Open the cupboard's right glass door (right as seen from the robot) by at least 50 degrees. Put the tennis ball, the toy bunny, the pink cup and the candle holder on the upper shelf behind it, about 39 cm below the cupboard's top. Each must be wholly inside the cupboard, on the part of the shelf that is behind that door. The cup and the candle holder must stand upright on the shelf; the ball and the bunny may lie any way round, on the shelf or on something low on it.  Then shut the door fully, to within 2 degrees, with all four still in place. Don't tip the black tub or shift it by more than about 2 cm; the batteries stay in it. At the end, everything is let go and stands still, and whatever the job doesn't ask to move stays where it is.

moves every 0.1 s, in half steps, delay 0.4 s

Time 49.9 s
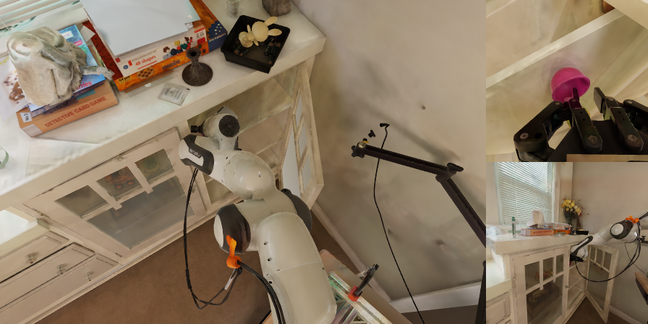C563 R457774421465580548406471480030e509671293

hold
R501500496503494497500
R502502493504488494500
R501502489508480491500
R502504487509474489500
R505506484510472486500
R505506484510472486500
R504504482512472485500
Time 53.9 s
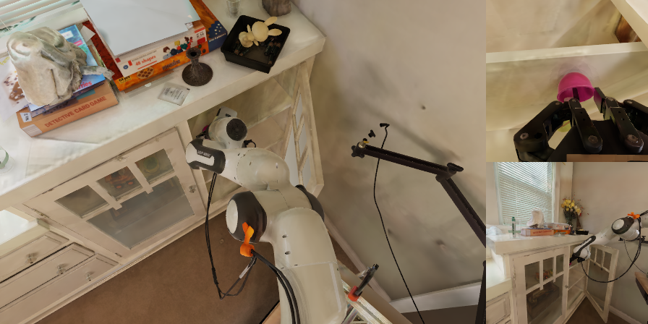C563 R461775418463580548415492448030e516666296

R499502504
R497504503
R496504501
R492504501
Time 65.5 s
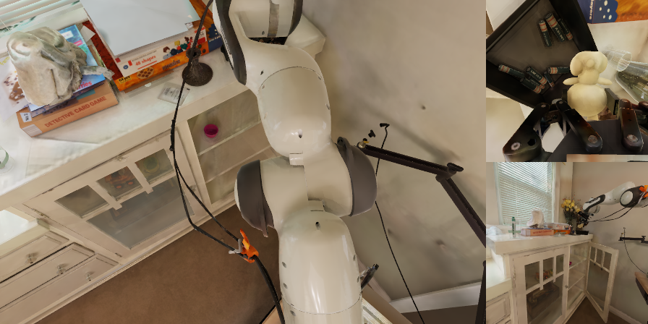C563 R512659447497583555454450573059e522615292

R497500505
R498498507
R500496506
R500498506
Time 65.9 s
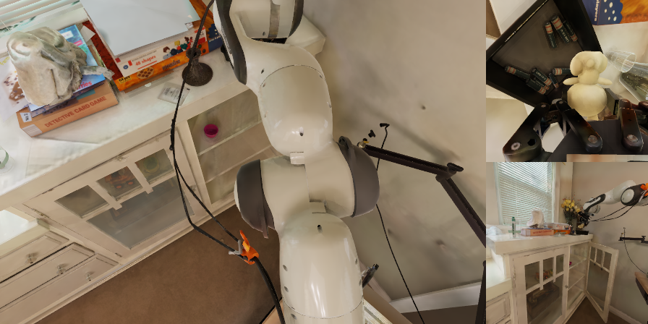C563 R512661446497584554454451574059e522614292

R499498504
R499500504
hold
hold
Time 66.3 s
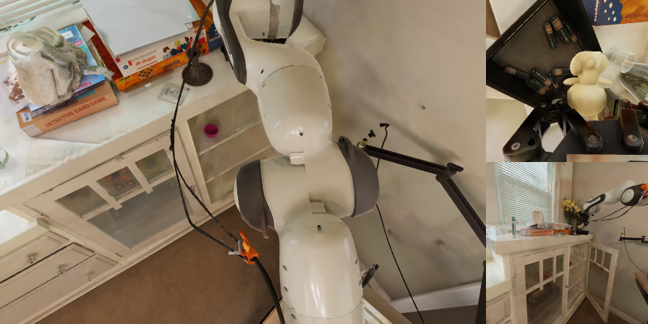C563 R512660446497584554454451574059e522614291

hold
R494502489500496500490
R491502473
R485502455500494500490
R481502437498492501490
R477498419496490501490
R475498407496490501490
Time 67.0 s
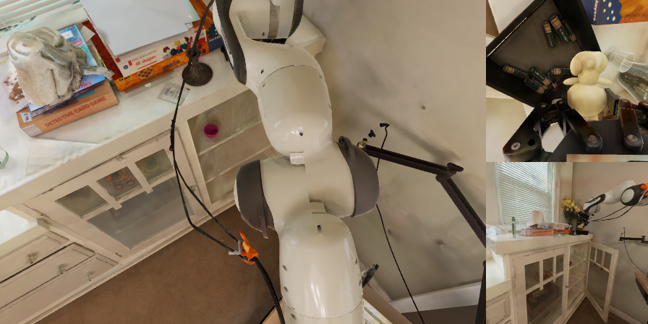C563 R512660446497583555453450573059e522612291

R473500395494490502490
R472502385495488504490
R470504375495488504490
R470504369497486503490
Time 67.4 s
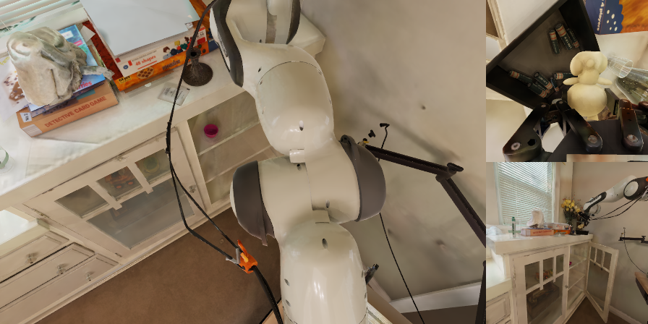C563 R509660441495582556449449570059e520604285

R468504361497486503490
R465504353497484503490
R465516347497484503490
R468528344497486503490
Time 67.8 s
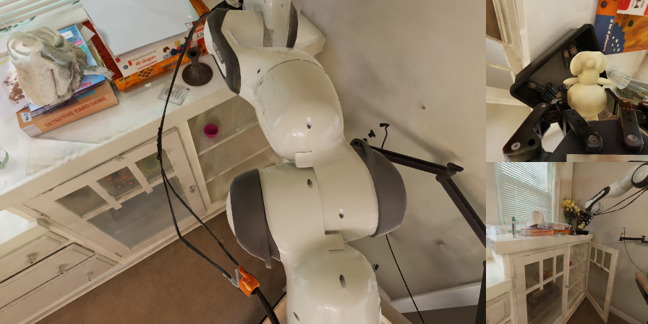C563 R504661429492583556445450567059e520592276

R478564353495488504490
R485596363492490503490
R501626396492496501490
R512646428492500501490
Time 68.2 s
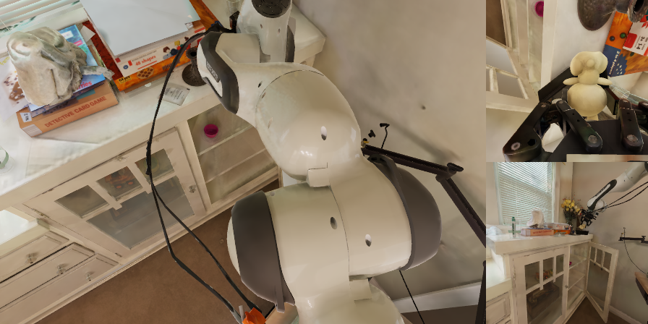C563 R499663412488583555440450562059e521582265

R517654456492504501490
R519658476493506498490
R521662495493506498490
R521664506496506499490
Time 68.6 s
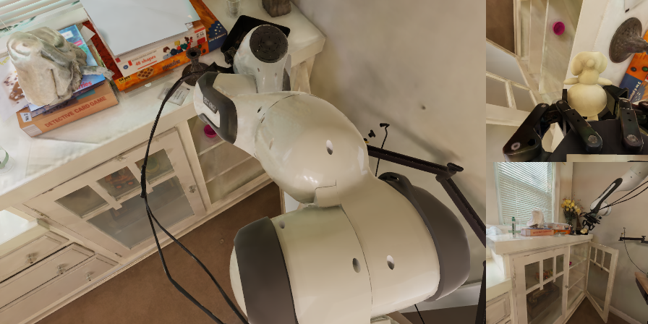C563 R497679396486585551437453561059e522579260

R518664521
R518664534
R514662554
R511660570504502505490
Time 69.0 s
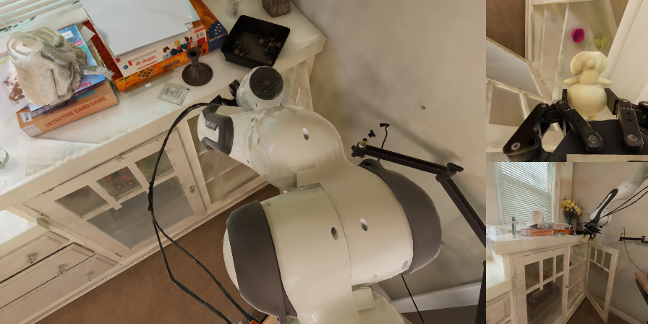C563 R500703391489587547436457564059e520585268

R507658584508500506490
R506658591508500506490
R505656595511498507490
R504652598511498507490
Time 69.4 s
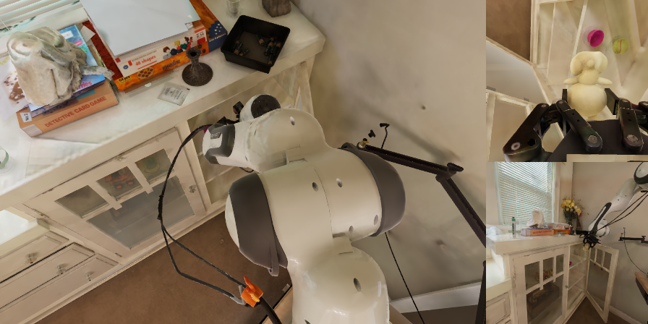C563 R502727393490588546436459565059e520598281

R496636601513498506490
R492620602515498506490
R480596602517498507490
R471578603519498506490
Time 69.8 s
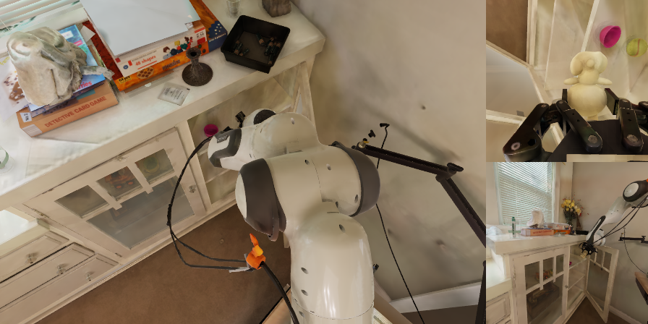C563 R503749401488587548435456562059e523618293

R468560599520498508490
R468548598521496506490
R467542589519496506490
R469538582516498505490
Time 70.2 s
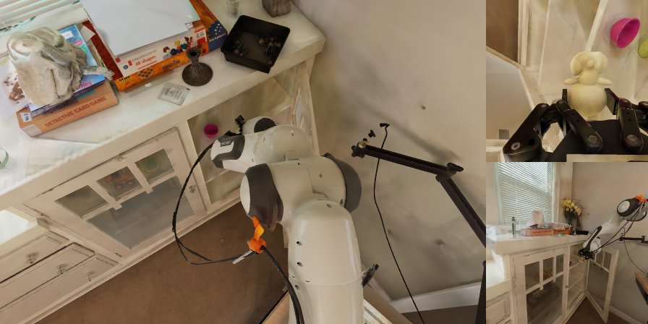C563 R500764412485584552434452558059e524638298

R473538570512498504490
R476540561510500503490
R481538551505500503490
R487538542
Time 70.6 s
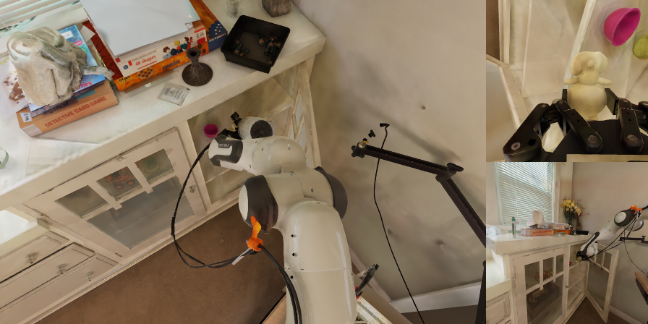C563 R495769422482579559434446552059e522654299

R491528530
R495518523
R497510516
R499506511
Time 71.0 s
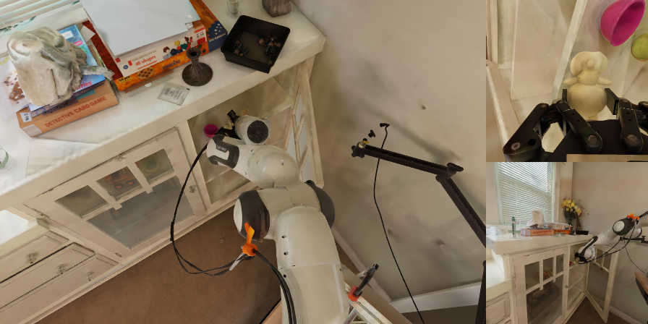C563 R492774428481577561433444549059e520667296

R501504508499504503515
R502506506499504503515
R500502506499504503515
R500498506501502502510
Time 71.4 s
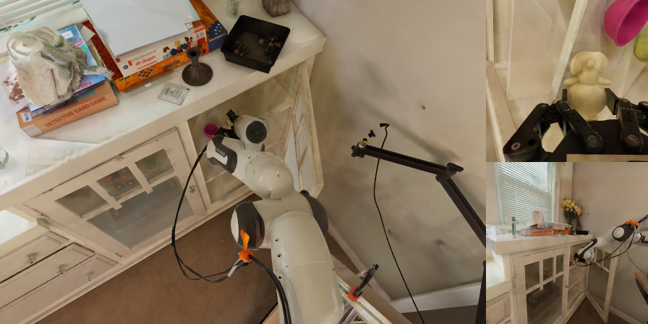C563 R491775431481576562433443548059e519674294

R500494506
R502494506
R501496502
hold
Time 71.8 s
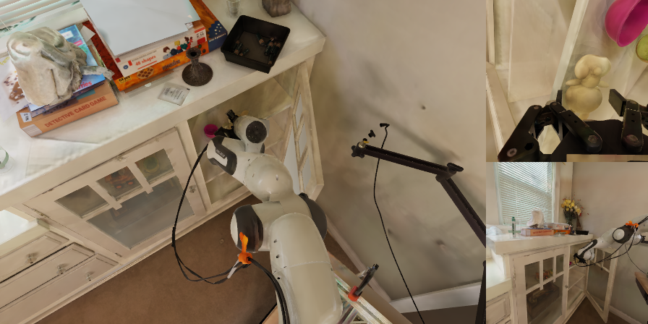C563 R491777431481576562434443550073e518676293

hold
hold
R504498492500500500510
R508496487500500500510
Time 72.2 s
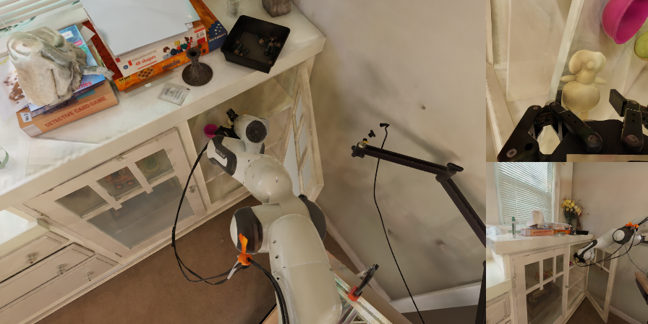C563 R491776431481576562435443550073e518677293

R509488478500500500508
R511476471
R510464461
R509454453497494497500
R507446441496490493500
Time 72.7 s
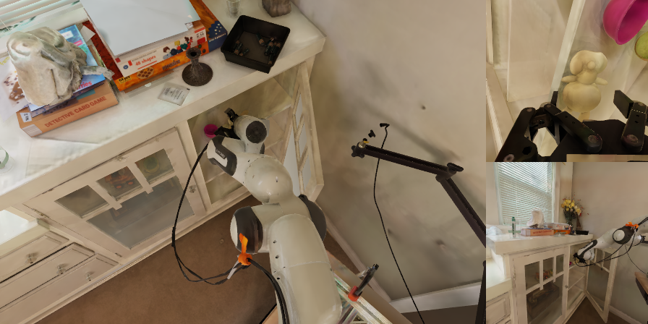C563 R492777431481576563435442550084e519676294

R508442430494486489500
R508438417493480485500
R508436406492476482500
R511432395492470477495
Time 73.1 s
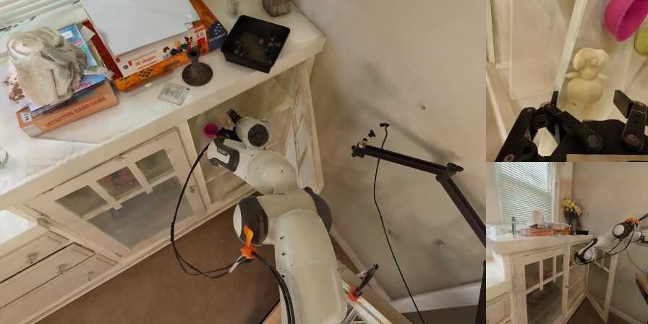C563 R494773428482575563436442550084e521667296

R512428386492468475495
R515422375491464473494
R516416368490462472500
R517398363492460469500
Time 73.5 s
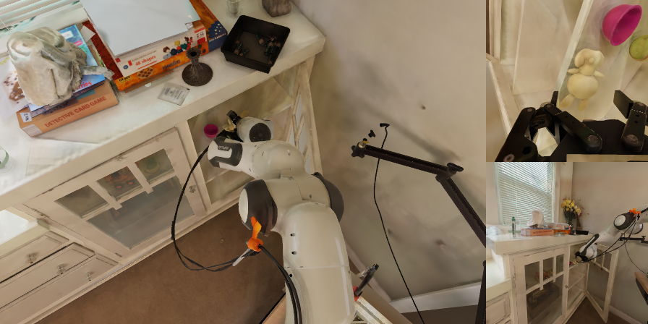C563 R495767421482577561428447546083e524652299

R516382361495458468500
R506354373500458468500
R499336384502458470500
R487322401506460473500
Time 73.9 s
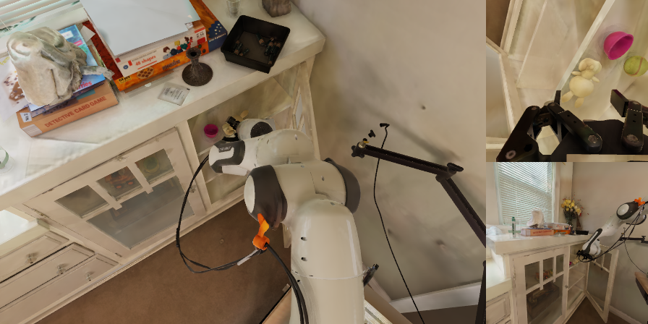C563 R495759410482581555417457535076e526634298

R481316412508462474500
R477320419508464474495
R476324424508466474495
R477326425508466474500
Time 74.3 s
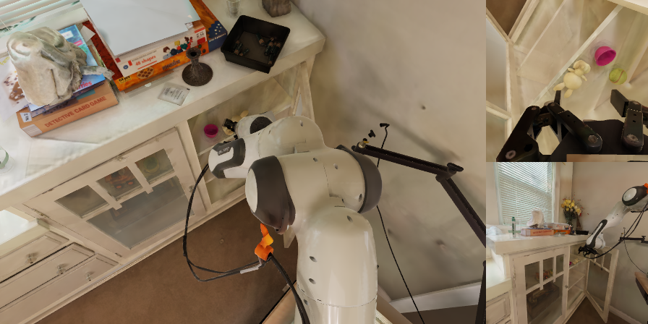C563 R494739401482582554407467518076e526613291

R477328427508466474500
R478330429510468473500
R479334433511468475500
R473338446515468476500
